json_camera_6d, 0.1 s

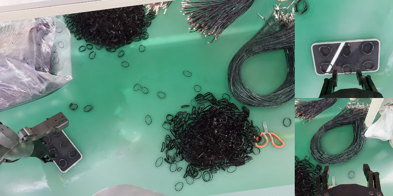R 457 30 717, 4 -55 83, 100 3 -3, 72. L -315 168 847, 12 24 96, 66 70 -26, 41. Camera 896, 0 -35 -94
{"right": {"position": [0.457, 0.030, 0.717], "rotation": [0.009, -0.833, -0.553, 0.999, 0.032, -0.032], "gripper": 0.072}, "left": {"position": [-0.315, 0.168, 0.847], "rotation": [0.740, -0.669, 0.070, 0.661, 0.704, -0.259], "gripper": 0.041}}

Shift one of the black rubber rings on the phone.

{"right": {"position": [0.457, 0.030, 0.717], "rotation": [0.009, -0.833, -0.553, 0.999, 0.032, -0.032], "gripper": 0.072}, "left": {"position": [-0.314, 0.172, 0.851], "rotation": [0.740, -0.669, 0.074, 0.661, 0.703, -0.261], "gripper": 0.040}}
